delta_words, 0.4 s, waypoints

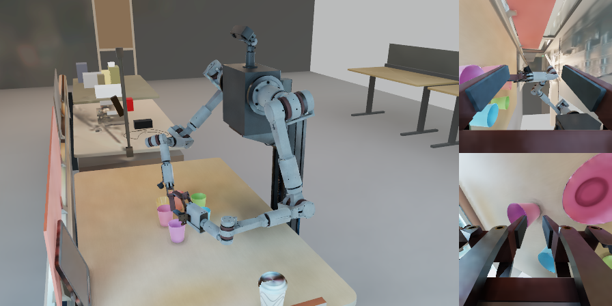R -250 837 1590, 17 85 -50, -7 52 85, 26. L -218 730 1440, -66 -8 75, 3 -100 -8, 78. Base. Head 0 50. Camera 956, 0 34 94, 100 0 0

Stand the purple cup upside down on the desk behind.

R right 21 down 7 near 38 tipaway 22 ccw 4 tipleft 9 open 2 E500499
